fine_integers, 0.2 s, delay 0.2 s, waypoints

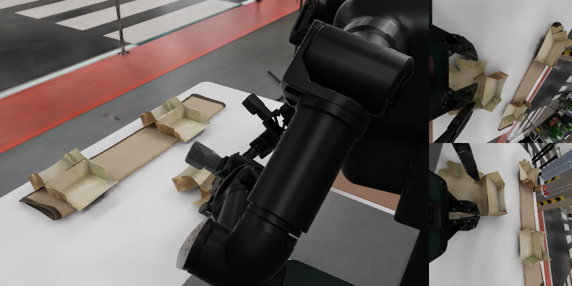R 349 -103 30, 64 16 -75, 6 -99 -16, 2. L 346 38 28, 59 -30 -75, 6 -91 41, 70. Camera -95 757 737, 43 -73 -54, -86 -51 0
34908,-10283,3049,-27917,-59,-10133,197,34585,3791,2803,26125,2704,8402,6952

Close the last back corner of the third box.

34859,-10240,3079,-27975,11,-10198,0,34215,2277,4820,26957,2261,8703,3630
